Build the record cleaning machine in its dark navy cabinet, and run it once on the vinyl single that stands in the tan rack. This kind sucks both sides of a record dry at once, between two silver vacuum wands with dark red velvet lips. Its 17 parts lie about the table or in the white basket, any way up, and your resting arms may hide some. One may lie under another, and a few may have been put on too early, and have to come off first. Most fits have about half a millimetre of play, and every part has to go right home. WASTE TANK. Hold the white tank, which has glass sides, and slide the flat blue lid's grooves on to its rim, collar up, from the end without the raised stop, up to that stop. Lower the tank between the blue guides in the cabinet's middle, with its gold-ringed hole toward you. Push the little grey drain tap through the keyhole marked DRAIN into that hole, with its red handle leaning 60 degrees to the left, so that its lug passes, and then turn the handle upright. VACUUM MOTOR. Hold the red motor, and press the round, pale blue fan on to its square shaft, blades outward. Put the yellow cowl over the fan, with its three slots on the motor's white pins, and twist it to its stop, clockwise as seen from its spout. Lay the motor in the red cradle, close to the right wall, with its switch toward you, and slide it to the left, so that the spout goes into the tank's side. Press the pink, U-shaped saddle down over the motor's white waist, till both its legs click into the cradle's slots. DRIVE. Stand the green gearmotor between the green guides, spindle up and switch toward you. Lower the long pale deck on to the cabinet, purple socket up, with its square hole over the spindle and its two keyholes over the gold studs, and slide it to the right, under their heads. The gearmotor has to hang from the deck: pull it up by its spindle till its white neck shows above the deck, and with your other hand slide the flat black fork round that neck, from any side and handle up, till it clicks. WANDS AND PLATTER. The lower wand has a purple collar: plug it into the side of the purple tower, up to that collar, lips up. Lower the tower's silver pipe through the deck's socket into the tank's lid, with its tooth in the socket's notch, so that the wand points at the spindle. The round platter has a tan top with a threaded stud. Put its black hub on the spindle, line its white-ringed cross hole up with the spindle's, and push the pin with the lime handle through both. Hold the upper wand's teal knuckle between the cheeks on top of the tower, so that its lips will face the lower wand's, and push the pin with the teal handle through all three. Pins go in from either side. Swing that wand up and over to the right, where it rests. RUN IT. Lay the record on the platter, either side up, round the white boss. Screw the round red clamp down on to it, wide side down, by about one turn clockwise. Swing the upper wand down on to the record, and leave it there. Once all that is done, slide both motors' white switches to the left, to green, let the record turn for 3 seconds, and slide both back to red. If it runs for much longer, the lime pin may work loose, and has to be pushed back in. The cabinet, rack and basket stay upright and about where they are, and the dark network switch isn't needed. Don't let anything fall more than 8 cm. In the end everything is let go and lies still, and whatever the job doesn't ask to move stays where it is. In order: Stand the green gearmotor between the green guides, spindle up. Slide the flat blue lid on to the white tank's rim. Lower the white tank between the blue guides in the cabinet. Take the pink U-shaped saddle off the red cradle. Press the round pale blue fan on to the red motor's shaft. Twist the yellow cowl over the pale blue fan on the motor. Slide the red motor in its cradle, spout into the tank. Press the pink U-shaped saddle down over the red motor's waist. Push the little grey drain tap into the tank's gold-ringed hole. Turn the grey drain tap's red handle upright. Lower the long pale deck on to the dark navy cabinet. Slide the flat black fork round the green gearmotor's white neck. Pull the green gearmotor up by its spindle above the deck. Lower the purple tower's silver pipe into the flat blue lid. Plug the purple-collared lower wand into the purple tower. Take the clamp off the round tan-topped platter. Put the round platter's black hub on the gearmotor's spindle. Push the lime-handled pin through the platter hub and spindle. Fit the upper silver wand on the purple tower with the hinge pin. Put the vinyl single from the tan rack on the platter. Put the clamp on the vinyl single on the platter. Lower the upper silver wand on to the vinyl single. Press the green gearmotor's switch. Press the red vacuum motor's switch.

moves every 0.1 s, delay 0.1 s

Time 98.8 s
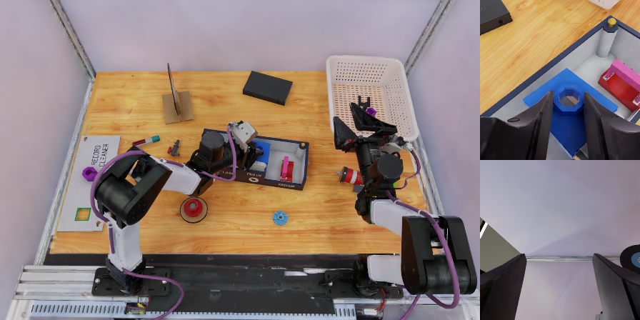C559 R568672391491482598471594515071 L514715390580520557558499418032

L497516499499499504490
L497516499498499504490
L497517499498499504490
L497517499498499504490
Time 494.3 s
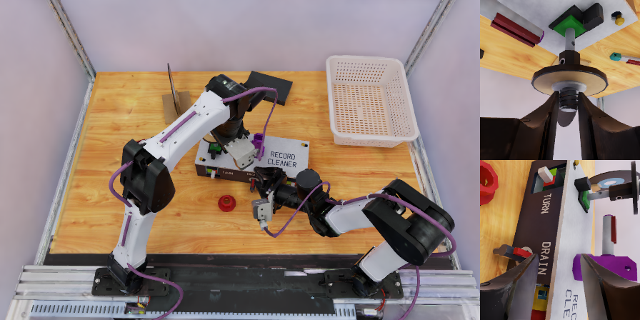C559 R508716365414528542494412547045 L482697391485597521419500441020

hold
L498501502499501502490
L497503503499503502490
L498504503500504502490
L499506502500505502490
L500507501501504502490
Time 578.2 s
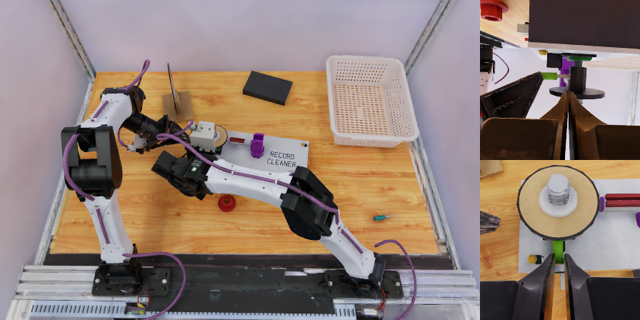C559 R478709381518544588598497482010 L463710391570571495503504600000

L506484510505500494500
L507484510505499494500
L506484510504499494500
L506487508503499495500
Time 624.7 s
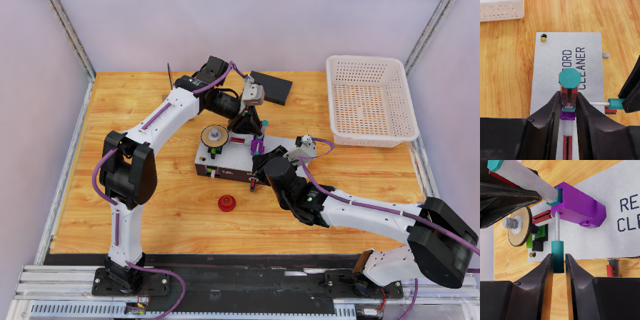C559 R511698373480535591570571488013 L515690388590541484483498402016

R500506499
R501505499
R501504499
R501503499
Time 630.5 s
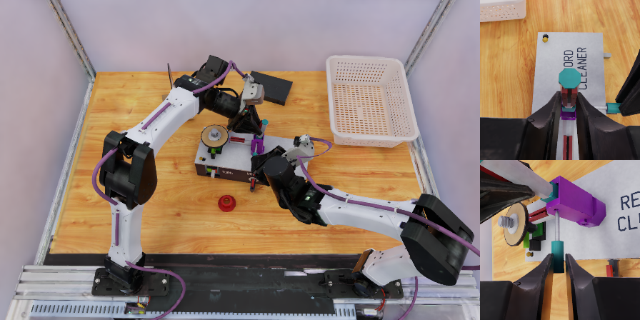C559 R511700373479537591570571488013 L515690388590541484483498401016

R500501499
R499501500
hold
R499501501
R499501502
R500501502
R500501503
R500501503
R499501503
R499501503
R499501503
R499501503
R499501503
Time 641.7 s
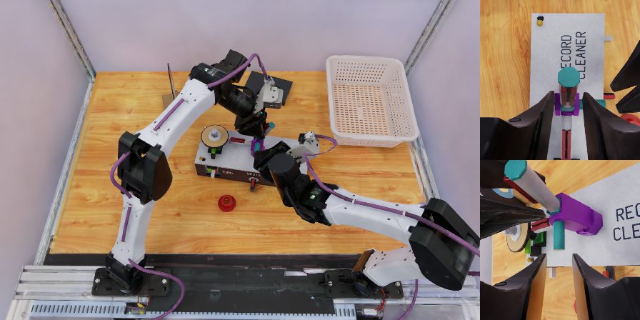C559 R514697375481535592571570488027 L517691387577562485483497402031

R541496518500512500500 L462485520497480510505
R547494519500514500500 L454484529497471514500
R552491521501515501500 L444481537496458517500
R555490522500516500500 L435476542496448519500
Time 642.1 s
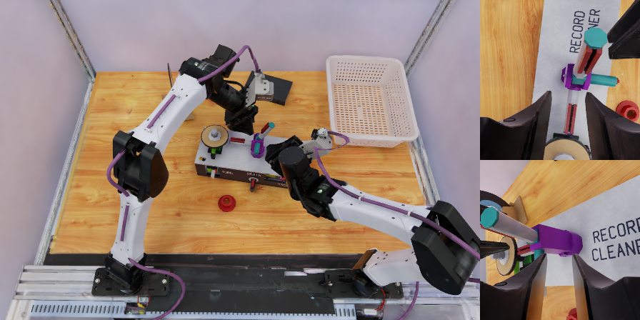C559 R525697380492535593569569480027 L508692393573568494498493400036

R563491526500518500500 L428471548497439517500
R568491527500520500500 L424465554501433514500
R569488529500520501500 L425466555504432508500
R567485529501520501500 L428469557509432504500
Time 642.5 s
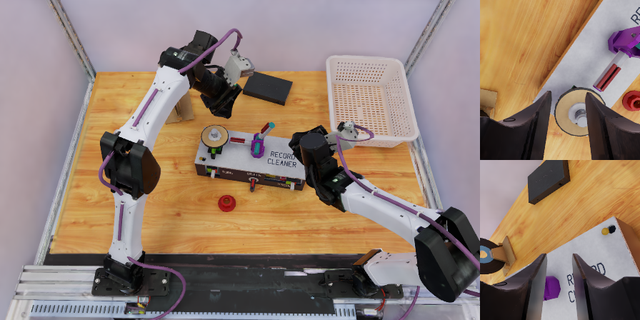C559 R542696388509536593565569467027 L491690405558579520542492409036

R551482524502515501500 L435478554512437499500
R536480521503511502500 L440487550514441497500
R516485514502505502500 L444498542513446496500
R505489509 L448500540514450496500
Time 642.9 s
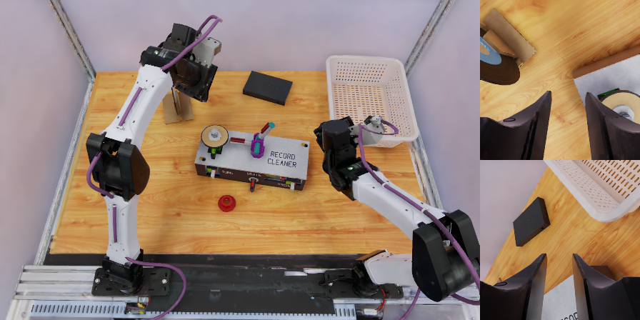C559 R562694395529535589556569454027 L470689419529581551587500451036

R500490506 L451499537515453496500
R500489506 L452496536516455496500
R499489506 L455493533516458497500
R499488506 L457492531515461497500
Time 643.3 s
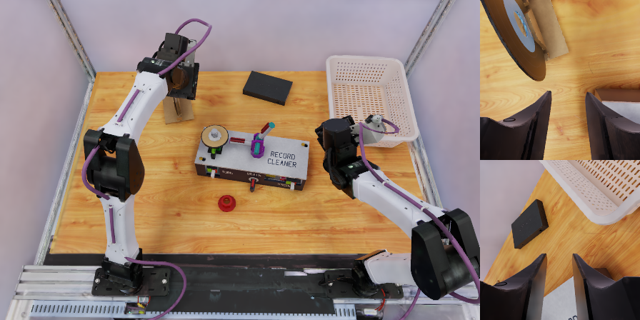C559 R563695396529536589556569453027 L458697427506578562599502488036

R499489506 L466492525512470498500
R500494503 L474497519509477499500
L483500513506485500500
R500502500 L488502510504489500500
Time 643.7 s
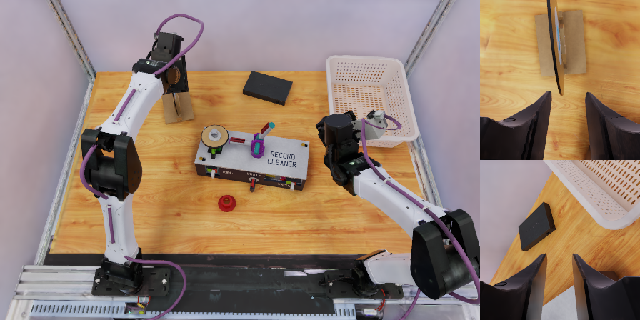C559 R562691397529535589555570455027 L450696432492573568599500511036

L491503508503492500500
L491503507502492500500
L491502506502493501500
L491502506502493501500
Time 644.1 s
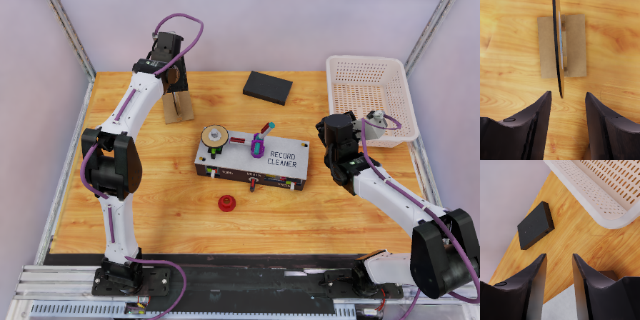C559 R562692397528535589555570455027 L449696433491572569599499514036

L492501506502494501500
L494499505502496500500
L497497503
L499496502
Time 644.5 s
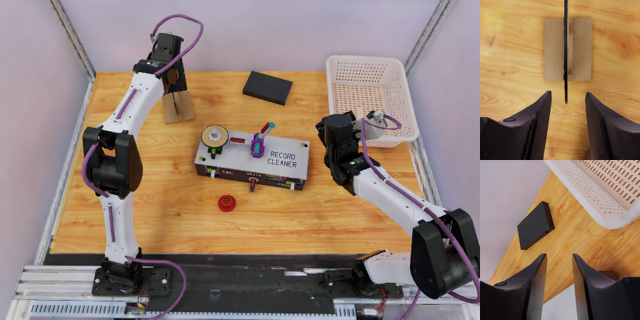C559 R562692397528535589555570455027 L447697434486571569598500520036

L501497501
L501497500
L502497500
L502497500
L502497500
L501498500
L501497500
L501498500
L501498500
L501498500
L501498500
L501498500
L501498500
L501498500
L501498500
L500501504
L498504509
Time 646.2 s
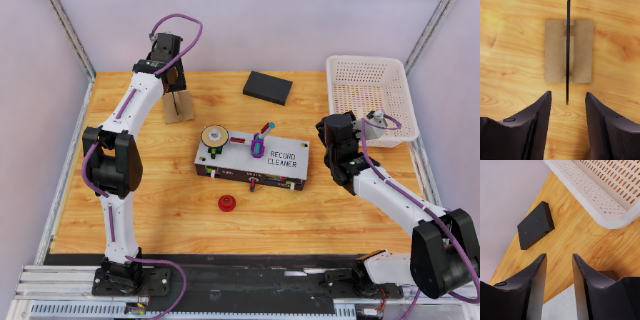C559 R562692397528535589555570455027 L447697434486571569598499520036

L496510513
L494517515500499501500
L494522513
L495521512
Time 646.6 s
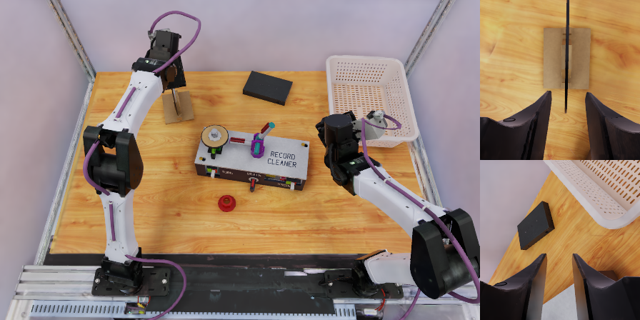C559 R562692397528535589555570455027 L446697437486570570598498521036

L497516511
L496511511
L496511510
L496512509
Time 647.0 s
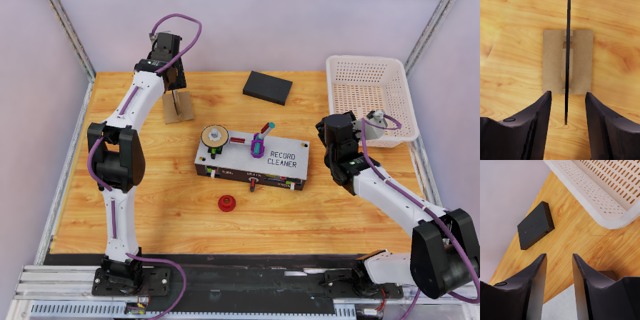C559 R562692397528535589555570455027 L446701440486570570598498521036

L496514508
L497513507
L498511505
L498508504
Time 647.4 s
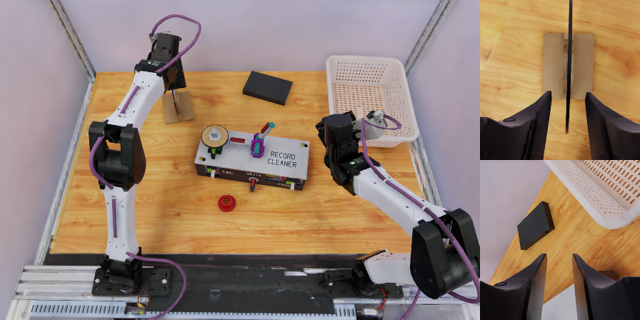C559 R562692397528535589555570455027 L445703442486570570598499522036

L498507503
L498507502
L498507502
L498507502
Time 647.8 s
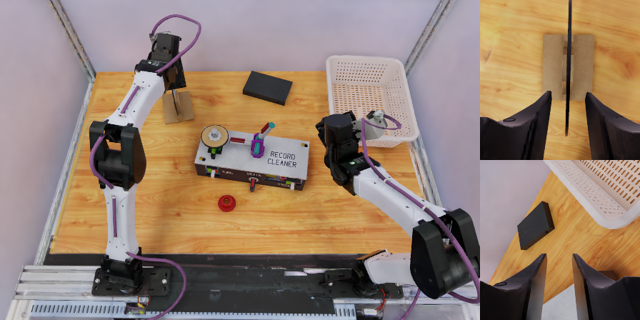C559 R562692397528535589555570455027 L445703442486570570598499521036

L498506501
L499504500
hold
hold
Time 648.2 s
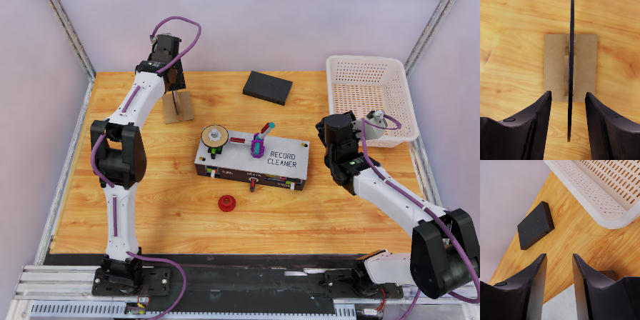C559 R562692397528535589555570455027 L445705442485570570598500521036

hold
L501499499499500500463
L501499499499500500463
L501499499499500500475
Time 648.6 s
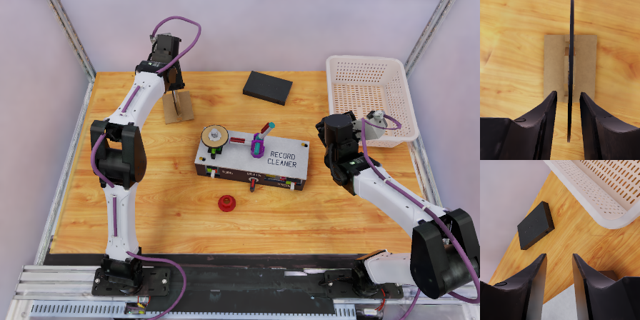C559 R562692397528535589555570455027 L445705443485570570598500521014

hold
hold
hold
hold
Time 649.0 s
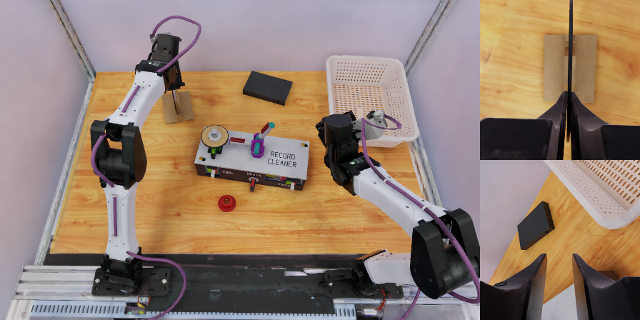C559 R562692397528535589555570455027 L445704443485570569598500521003

hold
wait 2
L500498497499500500497
L499496495497500500497
L499487494497500501497
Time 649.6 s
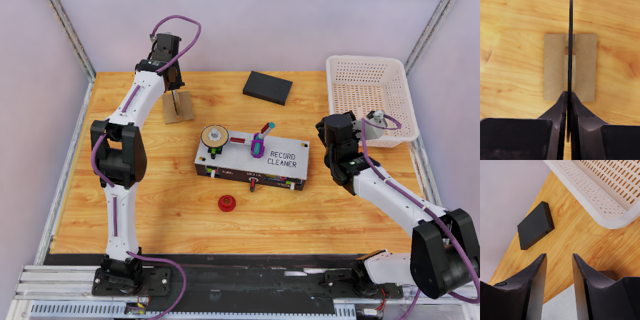C559 R562692397528535589555570455027 L445704442485571569598500521003

L498479493496500501497
L499471494498500500497
L499467495499499499497
L504465494501500494497
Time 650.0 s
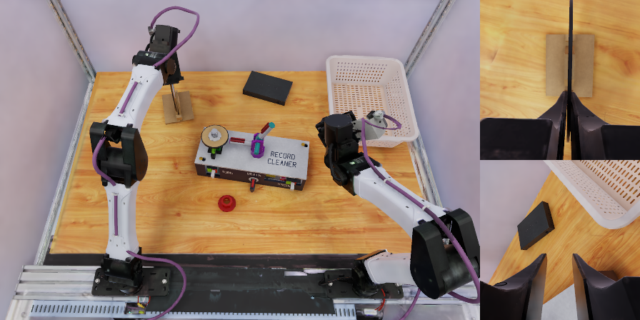C559 R562692397528535589555570455027 L445697442486571569598500520003

L508465494502500489497
L514460489505501478497
L518450484508501469497
L520436475510503460497
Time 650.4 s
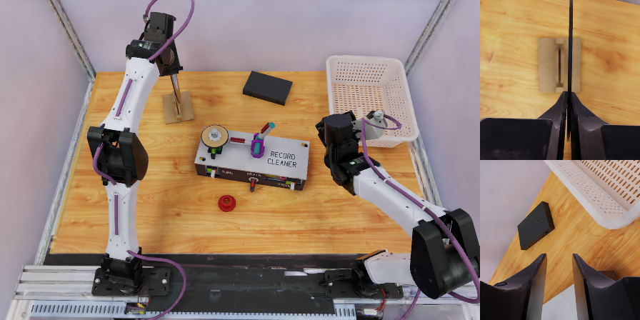C559 R562692397528535589555570455027 L448688441494571570598490519003

L523416467514504453497
L527413463516509448497
L531422459516513446497
L533445456512518446497
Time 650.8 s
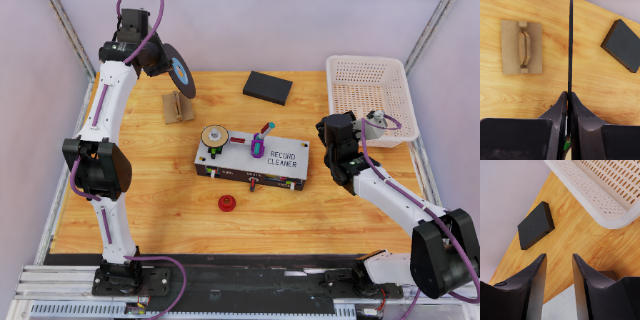C559 R562692397528535589555570455027 L451672431521564574587453516003

L533463456509521448497
L531471456508522450497
L529471455508522452497
L526468455510521456497
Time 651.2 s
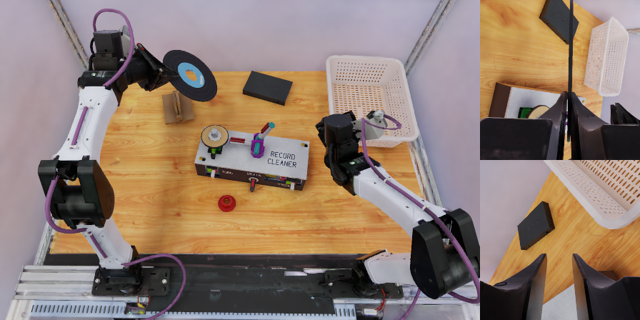C559 R562692397528535589555570455027 L456669420551547572561421508003

L524464454512521460497
L522478455512522466497
L519493454510523472497
L516515456507523479497
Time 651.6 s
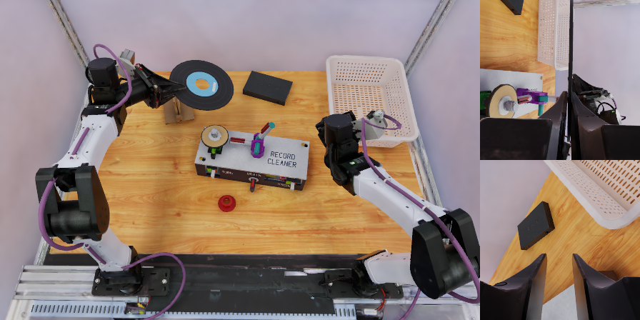C559 R562692397528535589555570455027 L462670409576519563523403501003

L514531458505523483497
L511538466502520487497
L509543471499517490497
L506532476499513492497
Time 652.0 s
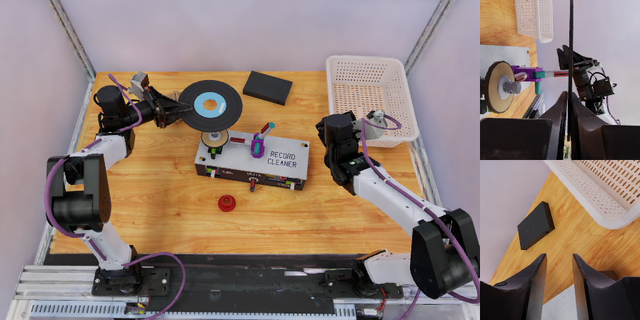C559 R562692397528535589555570455027 L466682400587505548506400500003

L505521479501510494497
L504511483501507496497
L503507486501505498497
L502505488501504499497
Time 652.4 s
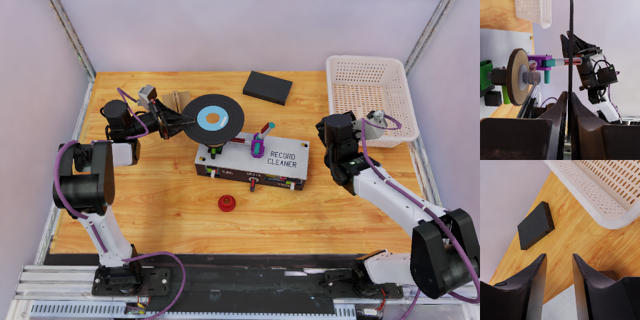C559 R562692397528535589555570455027 L467689397591501541501400501003

L501506490
L501514490
L501520491
L501523491
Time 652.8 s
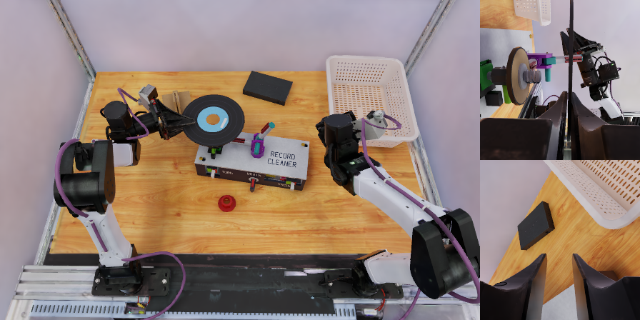C559 R562692397528535589555570455027 L467690397592500540501400499003

L501523490497501499497
L501516490
L501509490
L501504491
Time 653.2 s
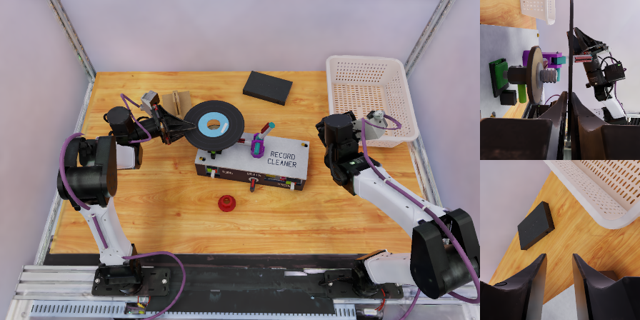C559 R562692397528535589555570455027 L467695396592501540500400501003

L501504491
L501505491
L501504492
L501501495
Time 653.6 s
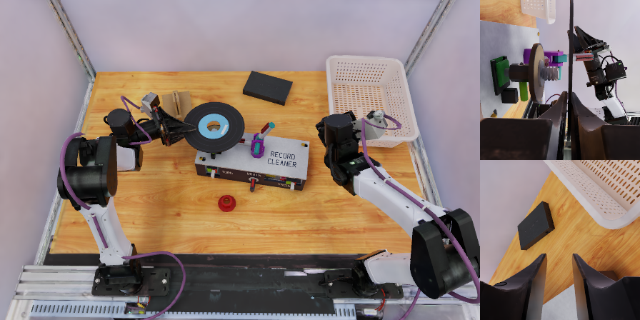C559 R562692397528535589555570455027 L467696395592500540500400501003

L501499498
L500499499
hold
hold
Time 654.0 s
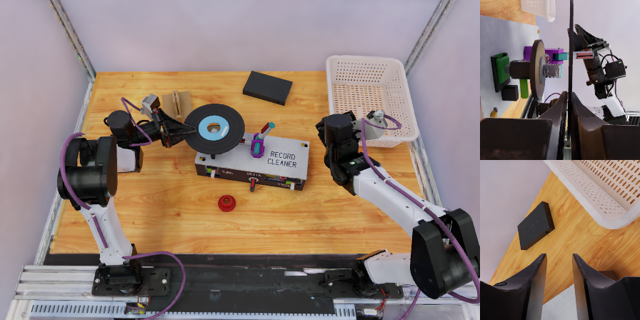C559 R562692397528535589555570455027 L467696394592500539500400502003

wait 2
L501504499502499500497
L501507499503498500497
L501513500503498500497
L500516502
L500517503
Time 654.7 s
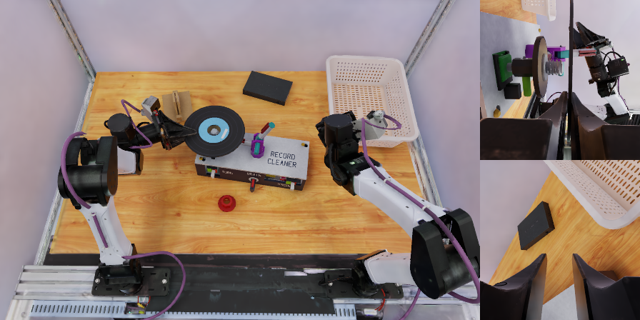C559 R562692397528535589555570455027 L468698393592499539500400499003

L500512503
L500509503
L500509503500499500497
L500511503
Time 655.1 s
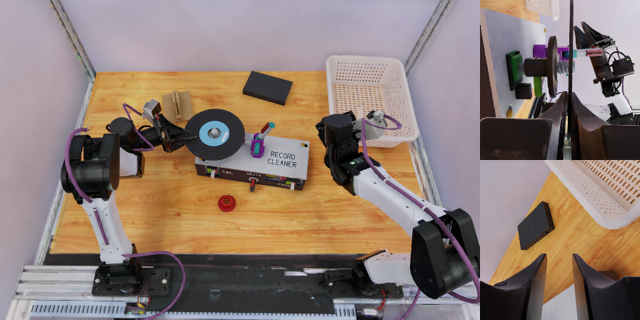C559 R562692397528535589555570455027 L468701393592499539500400499003

L500511503
L500509503498499500497
L500507503
L500507503
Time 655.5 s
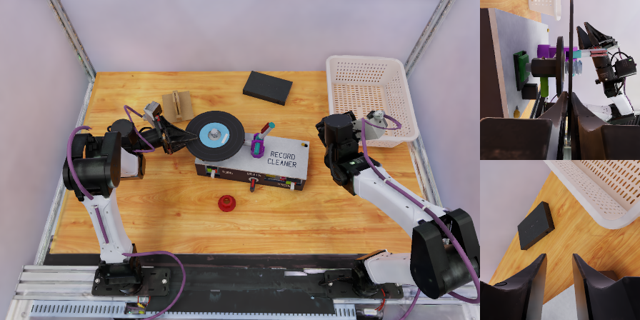C559 R562692397528535589555570455027 L468704393592500539500400500003

L500507503
L500506503
L500504503
L500503503
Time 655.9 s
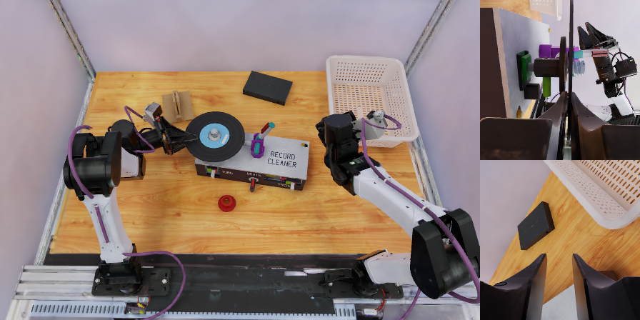C559 R562692397528535589555570455027 L468704393592500539500400500003

L500504503
L500504503
L500503503
L500502502
L500502502
L500502502
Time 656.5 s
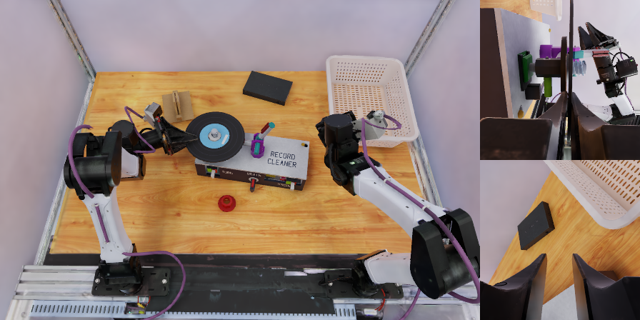C559 R562692397528535589555570455027 L468705393592500539500400500003

L500502502
L500502502
L500502502
L500502502
L500501502
L500501502
L500501502
L500501502
L500501502
L500501502
L500501502
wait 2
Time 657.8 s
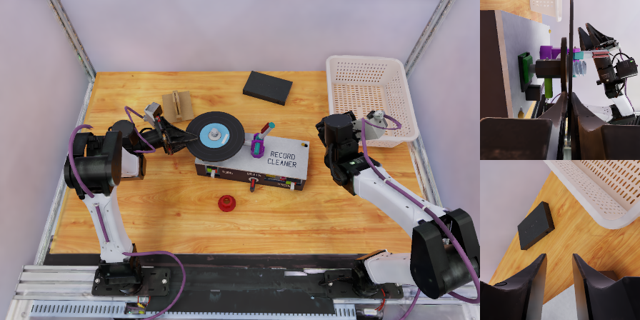C559 R562692397528535589555570455027 L468705394592500540500400500003

hold
hold
hold
L500499499501500500516
L500499499501500500516
